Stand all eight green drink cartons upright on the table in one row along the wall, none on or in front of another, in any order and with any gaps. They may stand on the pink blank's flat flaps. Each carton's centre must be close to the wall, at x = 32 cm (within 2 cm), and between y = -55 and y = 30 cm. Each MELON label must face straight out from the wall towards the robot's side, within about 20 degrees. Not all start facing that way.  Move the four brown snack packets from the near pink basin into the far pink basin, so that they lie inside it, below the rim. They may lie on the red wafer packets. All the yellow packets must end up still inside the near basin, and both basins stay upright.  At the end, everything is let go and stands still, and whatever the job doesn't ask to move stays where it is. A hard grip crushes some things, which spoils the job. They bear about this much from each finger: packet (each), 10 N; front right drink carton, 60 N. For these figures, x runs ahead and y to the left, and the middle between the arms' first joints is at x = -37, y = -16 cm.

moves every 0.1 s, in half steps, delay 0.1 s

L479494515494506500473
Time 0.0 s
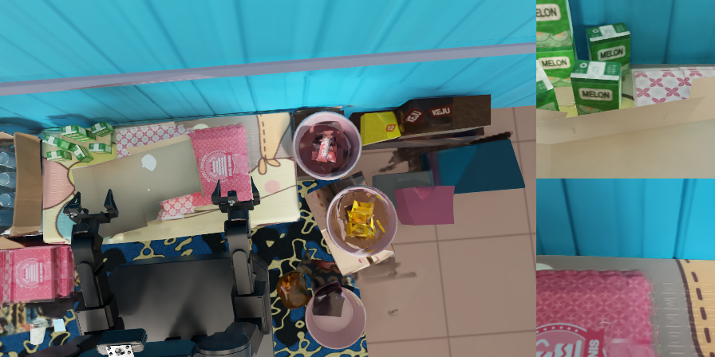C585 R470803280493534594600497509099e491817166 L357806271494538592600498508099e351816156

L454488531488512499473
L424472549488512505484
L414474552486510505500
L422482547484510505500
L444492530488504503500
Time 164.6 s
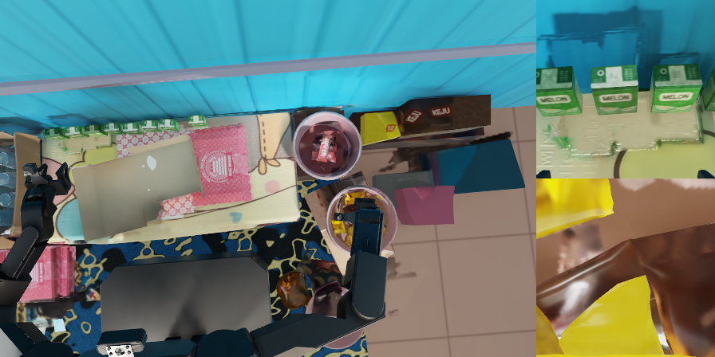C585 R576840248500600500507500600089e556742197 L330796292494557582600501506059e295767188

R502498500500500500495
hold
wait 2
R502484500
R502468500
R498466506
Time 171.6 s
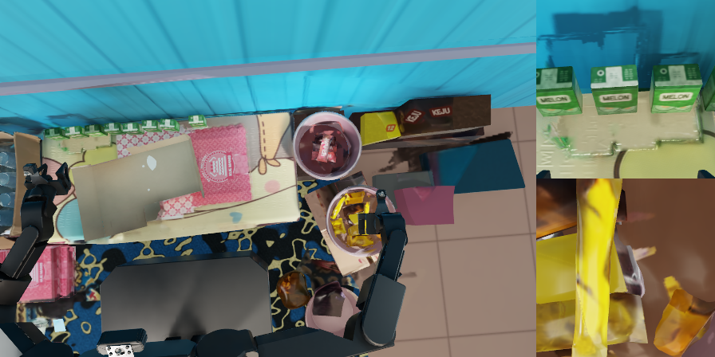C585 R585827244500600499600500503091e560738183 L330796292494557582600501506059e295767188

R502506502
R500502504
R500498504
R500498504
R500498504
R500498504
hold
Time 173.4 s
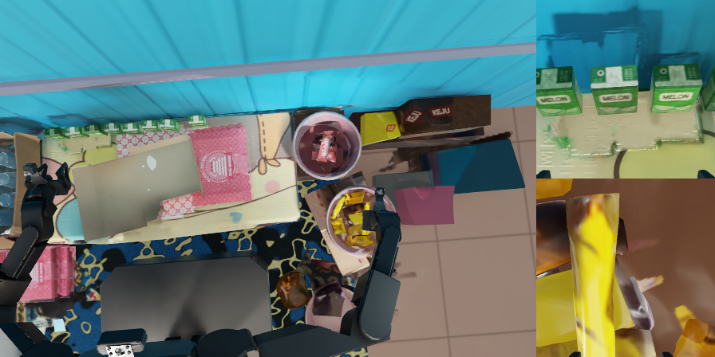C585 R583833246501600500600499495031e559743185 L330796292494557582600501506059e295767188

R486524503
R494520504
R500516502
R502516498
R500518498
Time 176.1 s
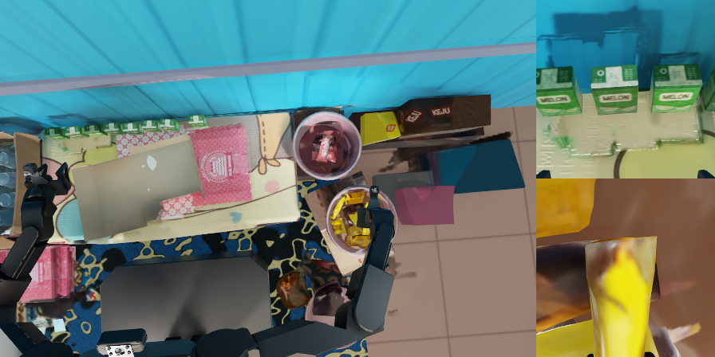C585 R581840248501600500600500494018e557748188 L330796292494557582600501506059e295767188

R500468500
R502464502
R510466503
R522474500500492496500
R522480508502482494500
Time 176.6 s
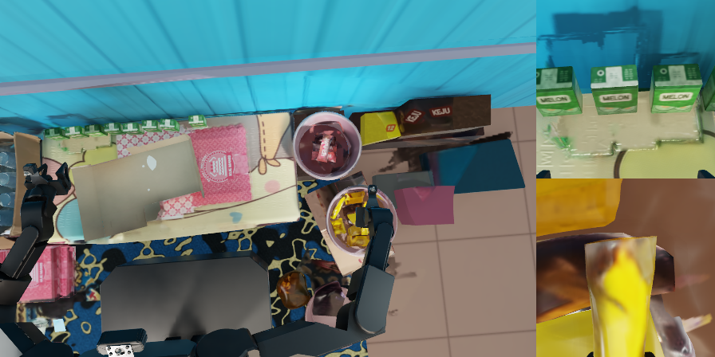C585 R579837248499600499600501497018e558747188 L330796292494557582600501506059e295767188

R533482514503474490500
R537484519505472488500
R539490519505474488500
R531496516503470490500
R526498522505470492500
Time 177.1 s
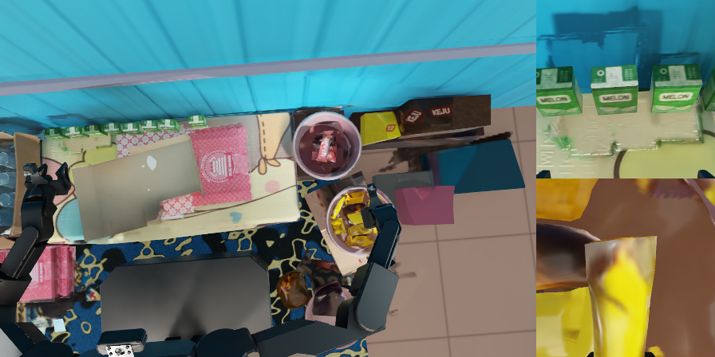C585 R587834251509600502597491524018e557745190 L330796292494557582600501506059e295767188

R525498520505470492500
R525498518505472492500
R523500516505474492500
R515506513502484496500
R509510511502492498500
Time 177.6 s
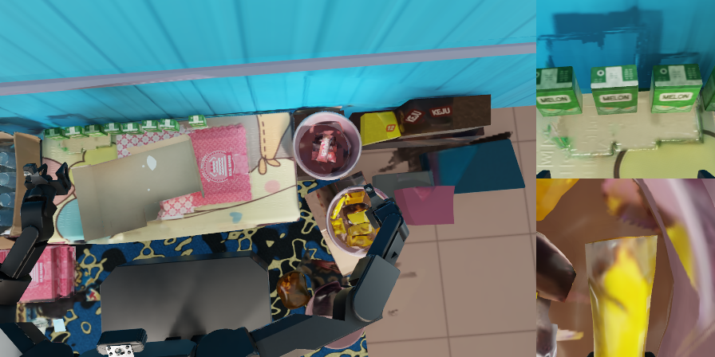C585 R593835254515599508584483551018e555746196 L330796292494557582600501506059e295767188

R505516508
R502518504
R502518502
R500514506
R502512504
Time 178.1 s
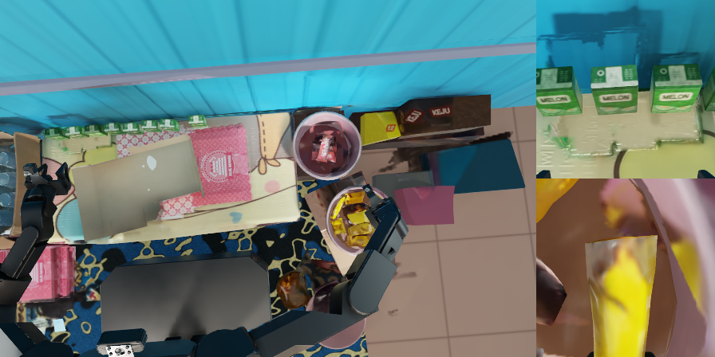C585 R593839255515598509583483552018e553748199 L330796292494557582600501506059e295767188

R502512506
R502514504
R500508504
R502502504
R502498504
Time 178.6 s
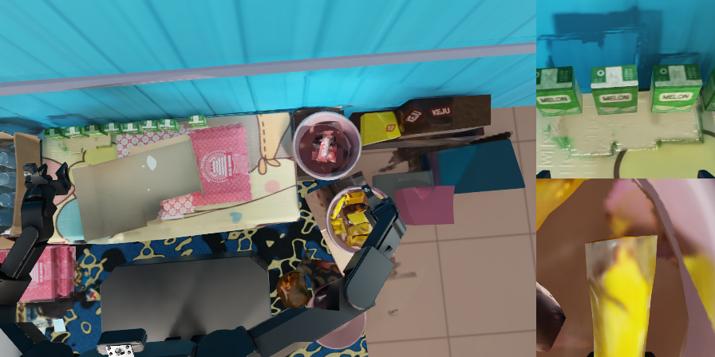C585 R593842255515598509584483552018e552750201 L330796292494557582600501506059e295767188

R502498504
R498498506
R498498506
R498498506
R498498506
hold
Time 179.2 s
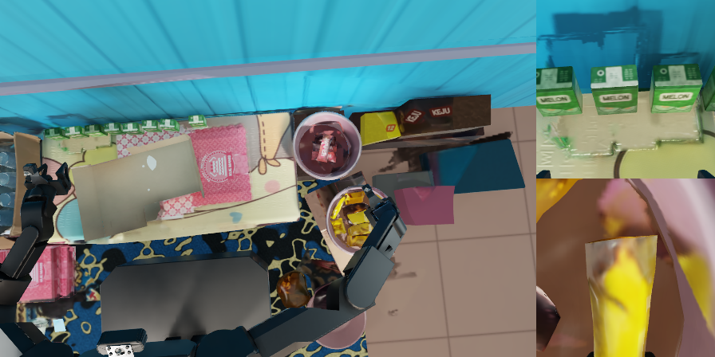C585 R593842255515598510584482552018e552749201 L330796292494557582600501506059e295767188

hold
hold
R500500500500502500514
R500500500500502500512
R498500502500500502507
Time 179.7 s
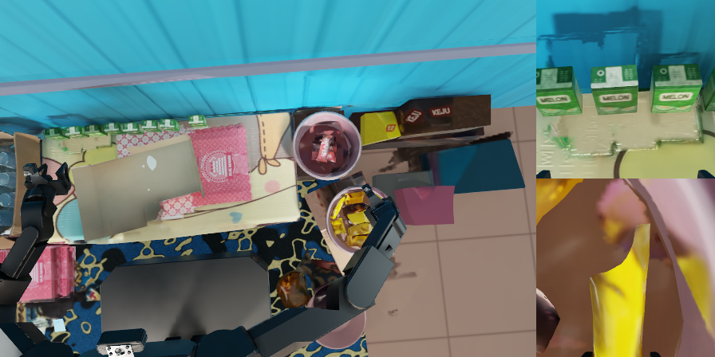C585 R593842255515598509584482552025e552750202 L330796292494557582600501506059e295767188

hold
hold
hold
R502478496
R502456496
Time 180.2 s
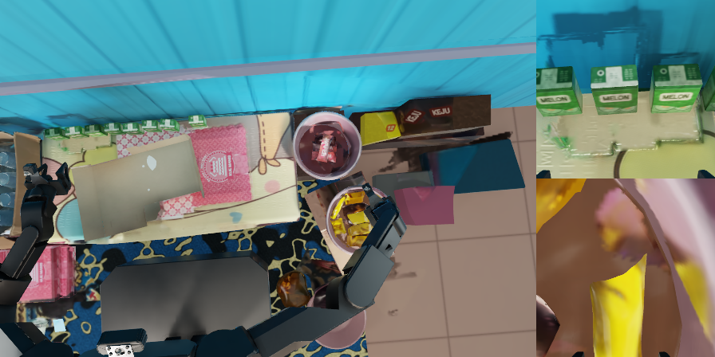C585 R593842255515599507584483551029e553749201 L330796292494557582600501506059e295767188

R488440503502502502500
R495430490500508502500
R477446486497516508500
R452462493495524514500
R442476492493524514500
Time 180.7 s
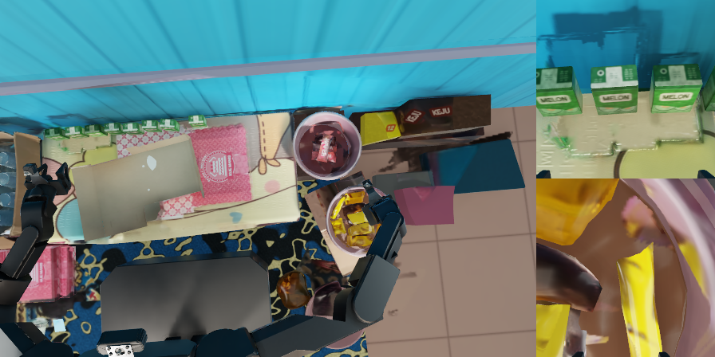C585 R586831256510599505590489542029e556745194 L330796292494557582600501506059e295767188

R451480490497520512500
R467478490499514510500
R483484491498510506500
R490490495500510504500
R496502498
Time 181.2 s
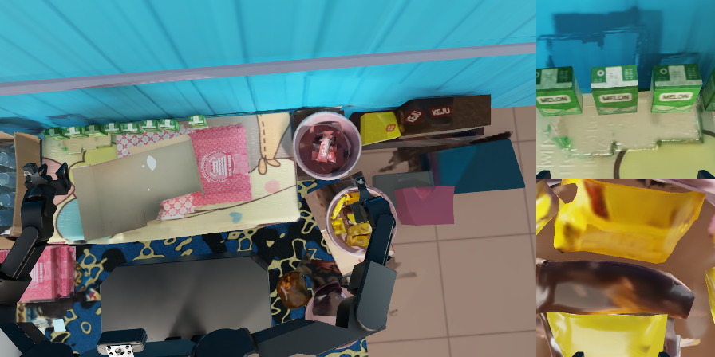C585 R575829255500600500596500527029e557744190 L330796292494557582600501506059e295767188

R502510494
R504512496
R510512495
R506518494
R500522496
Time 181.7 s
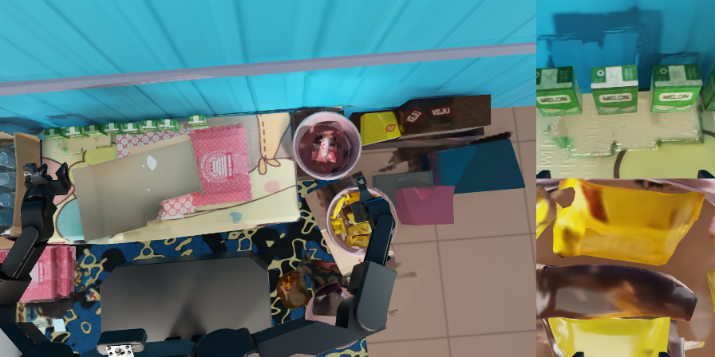C585 R576830255500600501597500524029e557745190 L330796292494557582600501506059e295767188

R498520498
R502512496
R504506496
R504502496
R502502496
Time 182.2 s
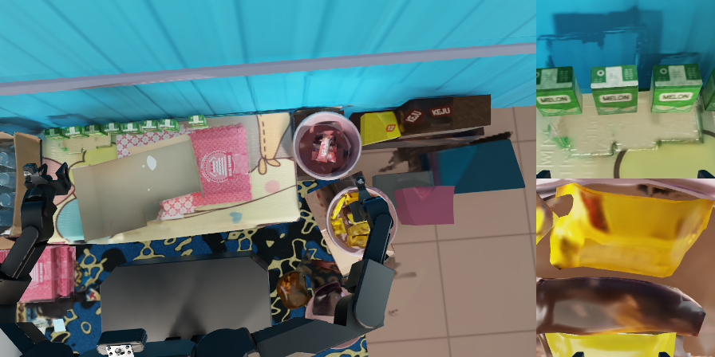C585 R575832256500600501597500524029e557746191 L330796292494557582600501506059e295767188

R502502496
R502502496
R502502496
R502502496
R502502496
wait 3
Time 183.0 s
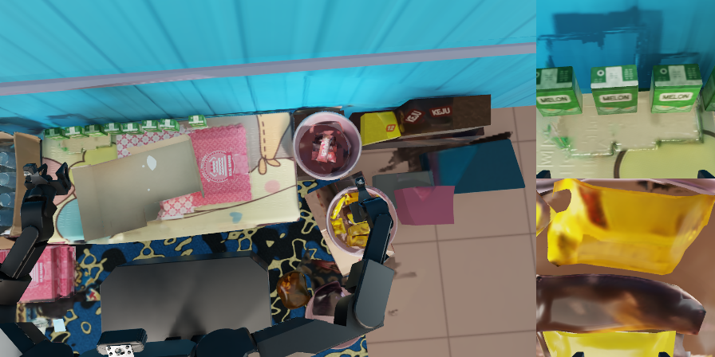C585 R575833255500600500597500525029e557746191 L330796292494557582600501506059e295767188

hold
R498504502500500500540
R496508502500500500540
R492512503500500500540
R488516503500500500538
R488520503500500500526
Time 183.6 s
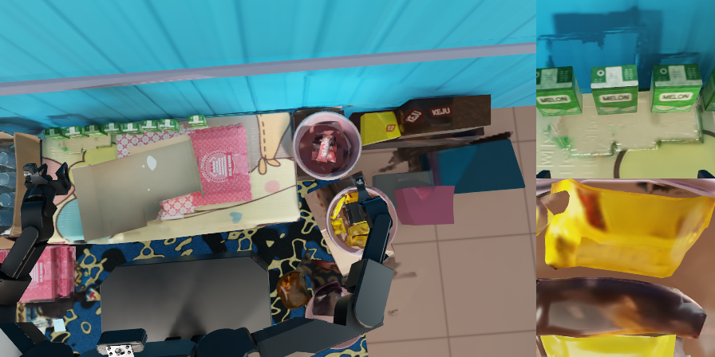C585 R575834255500600500597499524088e556747191 L330796292494557582600501506059e295767188

R488520503498500500511
R490520505
R494520506
R496516506
R498514506
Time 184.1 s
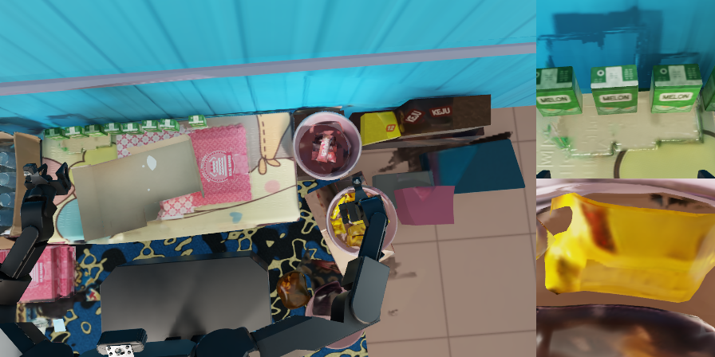C585 R574839256501600500597499524098e555750193 L330796292494557582600501506059e295767188

R496510506
R495512508
R495512510
R495510510
R493502510
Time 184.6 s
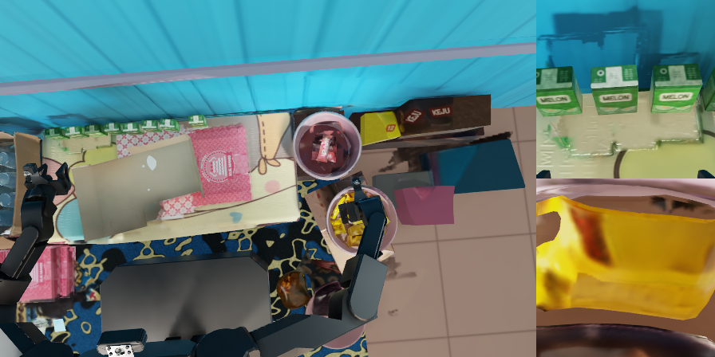C585 R574842255501600499597500523098e554752194 L330796292494557582600501506059e295767188

R495496510
R495494510
R495494510
R495494510
R495496508
R498498506
hold
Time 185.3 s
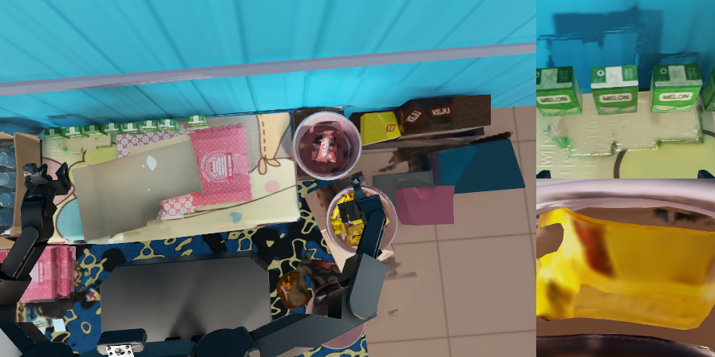C585 R574842256501600499597499524098e554752195 L330796292494557582600501506059e295767188

hold
hold
hold
R498502500500500502495
R498502500500500502495
R500500500500500500495
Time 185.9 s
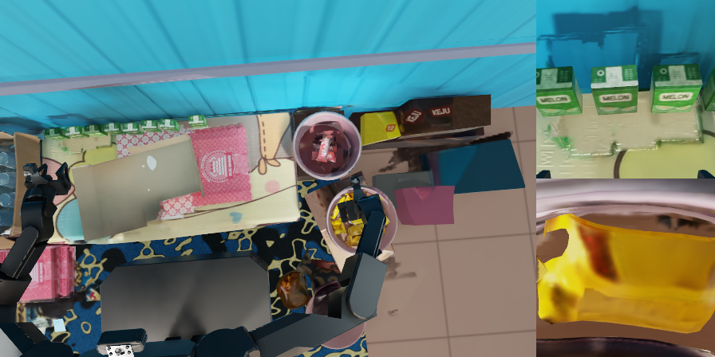C585 R573842257500600500597500524094e554752195 L330796292494557582600501506059e295767188

R502500498500502500495
R502498498500500500495
R502498498500500500495
R502498498500500500495
R502498498500500500495
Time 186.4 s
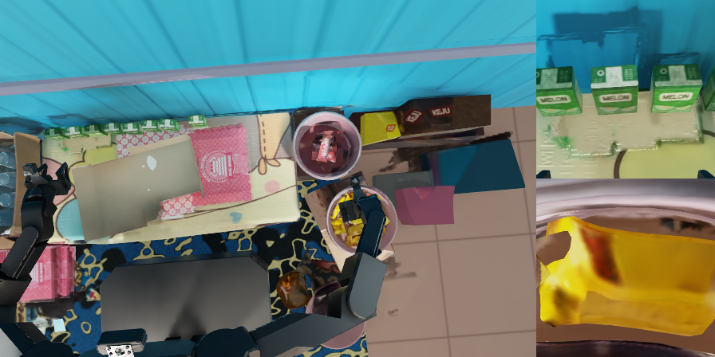C585 R573842257500600500597500524087e554752195 L330796292494557582600501506059e295767188

R502498498500500500495
R502500498500500500495
hold
R502492506500500500509
R501484512
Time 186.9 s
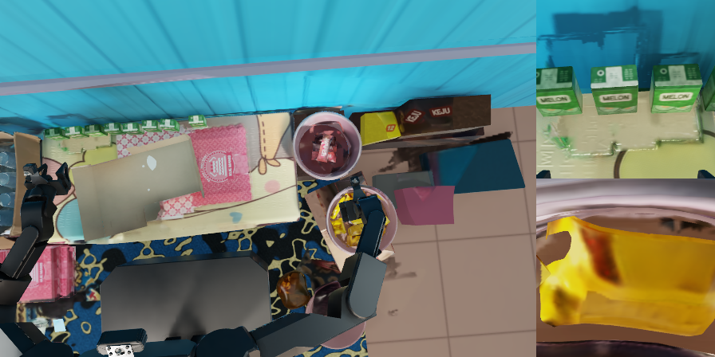C585 R573842257500600500597500524086e554752195 L330796292494557582600501506059e295767188

R501466514
R501454510
R499428508
R508400505
R512424507506500496500
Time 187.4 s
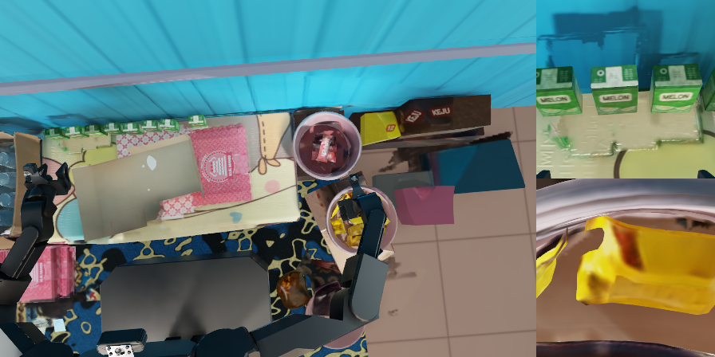C585 R572831257499600497597502524086e555749193 L330796292494557582600501506059e295767188

R505466508
R498494504
R498496504
R498496504
R498496504
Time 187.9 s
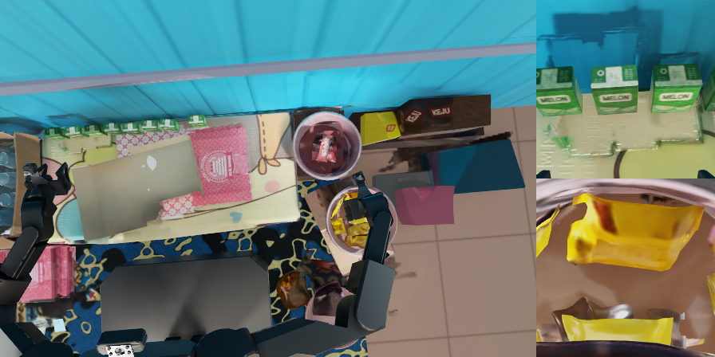C585 R573827258501600499597500524086e557744190 L330796292494557582600501506059e295767188

R500496504
hold
hold
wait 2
R488494521
R479486543
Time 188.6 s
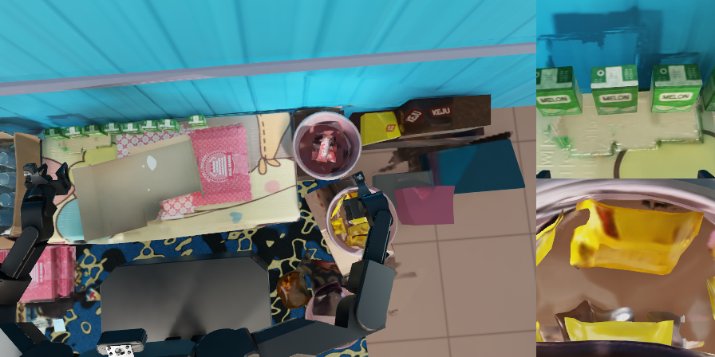C585 R573826258501600499597499524086e557745192 L330796292494557582600501506059e295767188

R465484572508502503500
R458488581512506505500
R472494558508506503500
R476494558518512503500
R475496566526518504500
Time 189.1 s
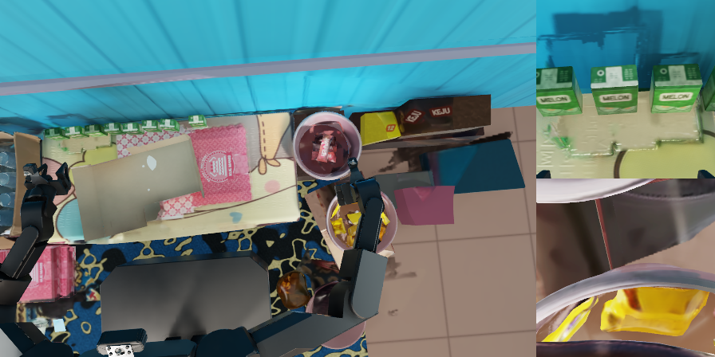C585 R567823273500600507598499518086e554749197 L330796292494557582600501506059e295767188

R463498569528518506500
R451506573528514506500
R447506572530514504500
R453508567528516502500
R451510565526514502500
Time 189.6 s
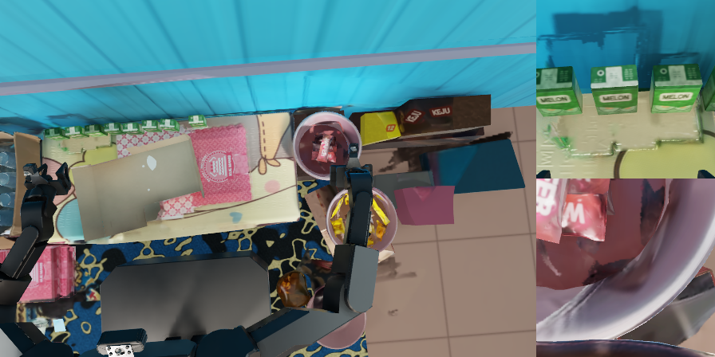C585 R560821291501594535600499499086e551754200 L330796292494557582600501506059e295767188

R451510567526514500500
R451514565528516500500
R451518561528516500500
R460532551522514498500
R463542545520512497500
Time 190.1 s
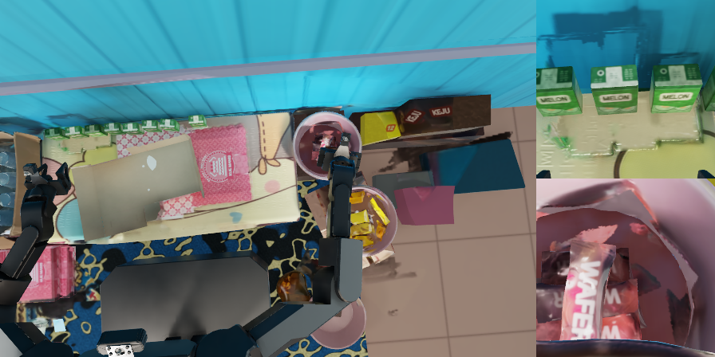C585 R552822307511581557598499483086e546762205 L330796292494557582600501506059e295767188

R473562536510506501500
R488574523
R505564512494504500500
R505542514
R501538510
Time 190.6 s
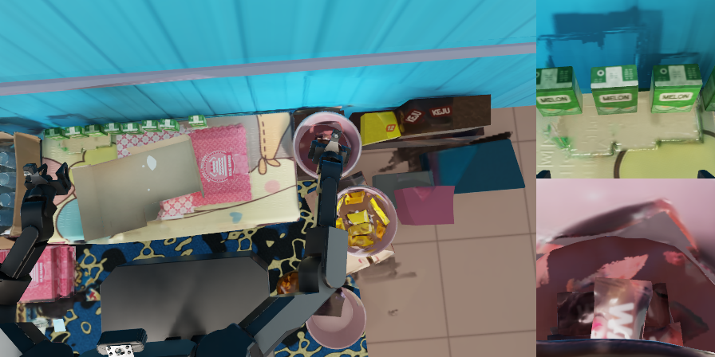C585 R550833314512578561598501479086e538769211 L330796292494557582600501506059e295767188

R498542506
R496538504
R496528506
R496522506
R494520506
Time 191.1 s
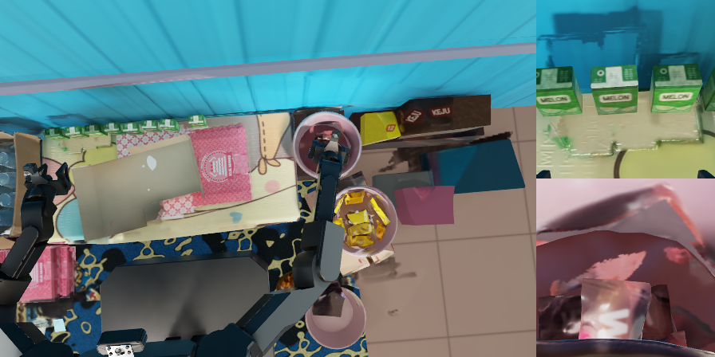C585 R550840314513578561598501479086e535770215 L330796292494557582600501506059e295767188

R492520505
R491520507
R493516508
R494512506
R494506504
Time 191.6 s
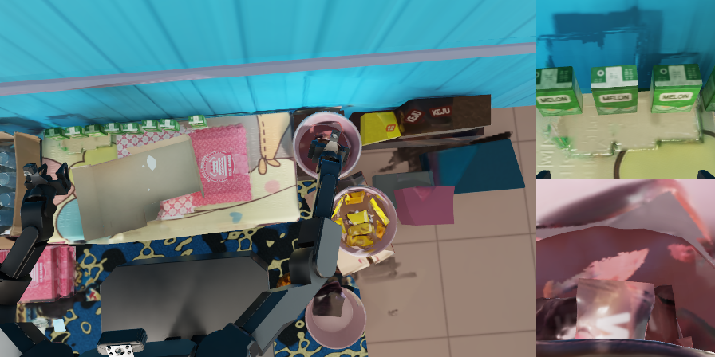C585 R550843315512579561598501479086e533771217 L330796292494557582600501506059e295767188

R492504503
R490502505
R490502505
R492502505
R496502504
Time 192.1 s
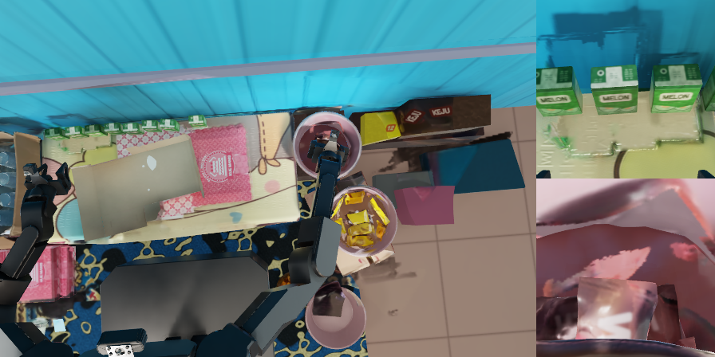C585 R549844315512579560598500479086e532771218 L330796292494557582600501506059e295767188

hold
hold
hold
hold
R500500500500500500514
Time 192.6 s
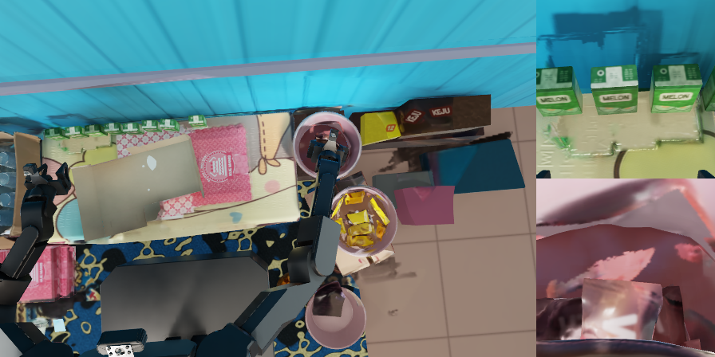C585 R549844315513579560598500479086e532771218 L330796292494557582600501506059e295767188

R500500500500500500507
hold
hold
hold
hold
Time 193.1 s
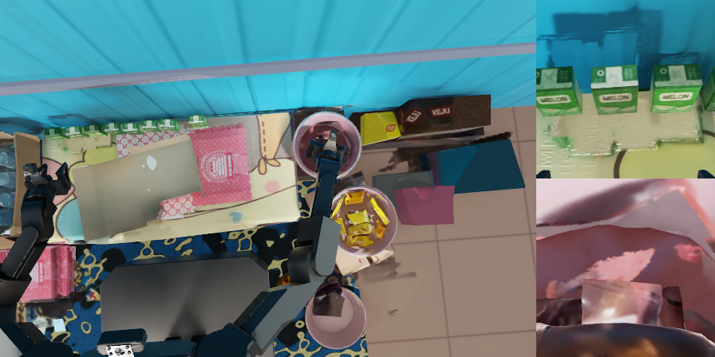C585 R549844315513579560598500479094e532771218 L330796292494557582600501506059e295767188

hold
R498478496
R499458492
R493420491
R514402473
R527402462502498500500
R519416459502494502500
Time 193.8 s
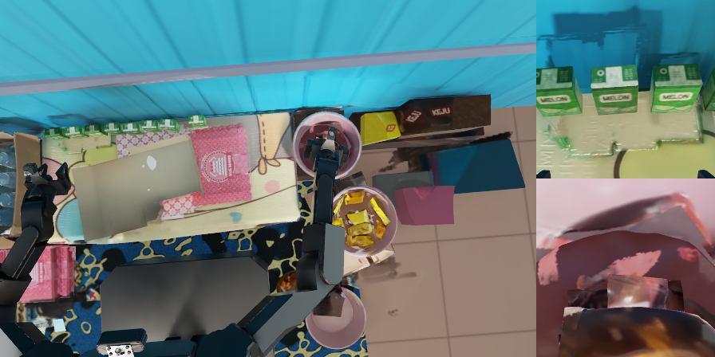C585 R547831313512580558598499480094e538768212 L330796292494557582600501506059e295767188

R522452441492490503500
R531474426482486503500
R536482440486492501500
R538486443488494499500
R531494432484490503500
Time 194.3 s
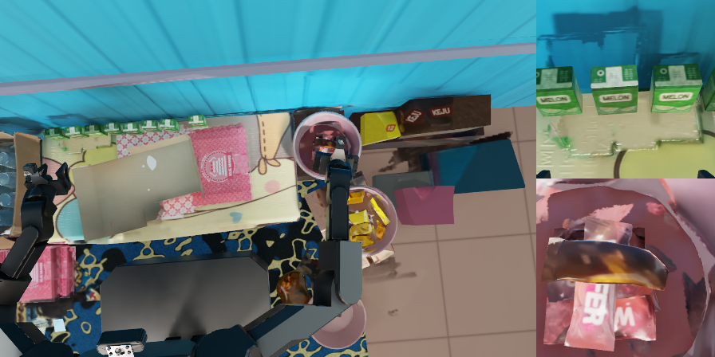C585 R551823300505586550599500490094e549760200 L330796292494557582600501506059e295767188

R540496423482490501500
R552490424482490499500e530470452
R544490425482488501500e525470454
R539492429484492499500
R544492425482492497500
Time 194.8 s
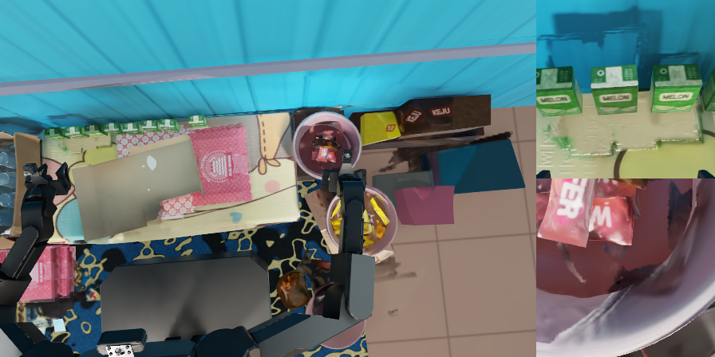C585 R557824284499593536600501501094e554755193 L330796292494557582600501506059e295767188

R542488425482488499500
R542490425482490499500
R544494423480490497500
R542494421480488495500
R542496423480490495500
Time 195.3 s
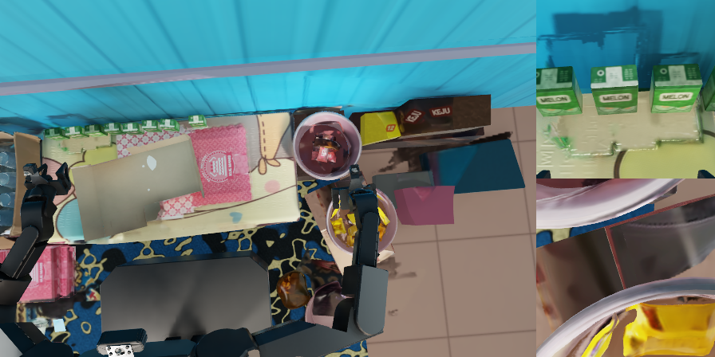C585 R564823269496597522599501512094e558747186 L330796292494557582600501506059e295767188

R542500417478490494500
R540498421478490494500
R537498427480490495500
R532508440484492495500
R530516452484496495500
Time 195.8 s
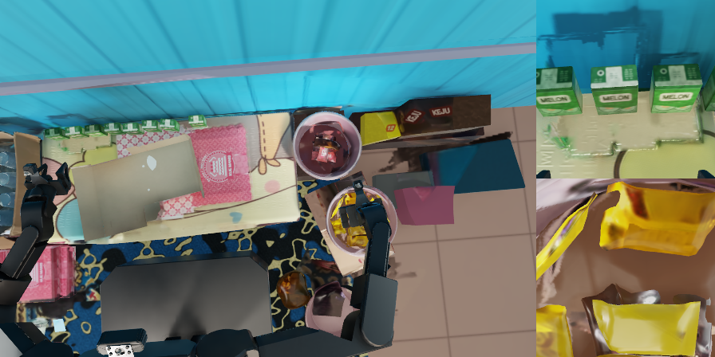C585 R571824252498600506597501524094e560740182 L330796292494557582600501506059e295767188

R523516464488498495500
R518518479494500498500
R511522483
R513524485
R501526490
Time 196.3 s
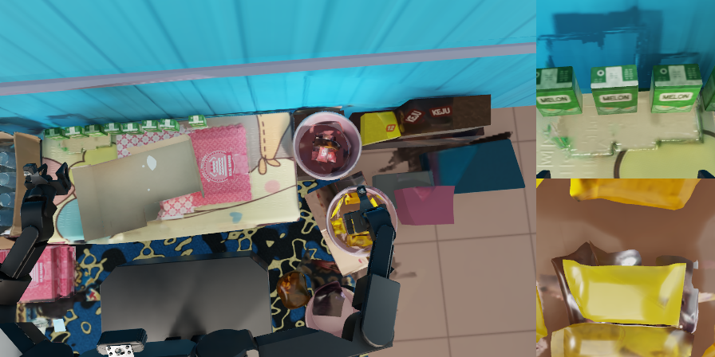C585 R575827248500600501597499525094e560740182 L330796292494557582600501506059e295767188

R497526490
R501522490
R503520490
R503522490
R501516492
